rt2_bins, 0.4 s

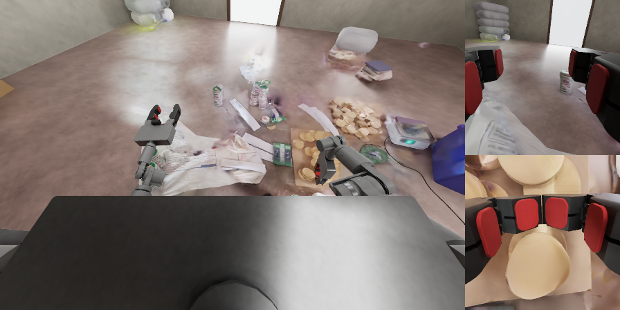R 504 -652 14, -6 -26 -96, -98 22 1, 1. L 812 410 417, 100 0 -6, 0 -100 0, 106. Base. Camera 136 1 968, 51 0 -86, 0 -100 0

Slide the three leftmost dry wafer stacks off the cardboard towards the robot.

0 140 137 127 145 121 140 255 128 128 129 128 128 128 0 128 128 128
